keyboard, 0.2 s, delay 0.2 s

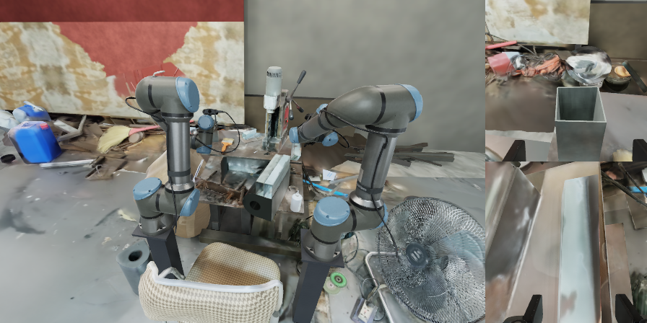R 338 677 1222, -18 84 51, 94 30 -17, 64. L -175 637 1338, 3 50 87, 100 0 -3, 87. Camera 906, 0 55 83, 100 0 0

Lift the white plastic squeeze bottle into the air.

L> a1 s1
